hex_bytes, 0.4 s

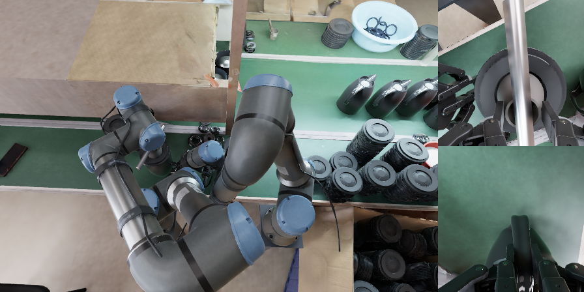R -170 1038 427, -51 85 15, -28 0 -96, 19. L -253 880 451, 0 100 0, -88 0 47, 42. Camera 1128, 1 89 46, 100 -1 0

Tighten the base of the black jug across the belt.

7F88047588008008007907F480276D7FE8007ACF9F
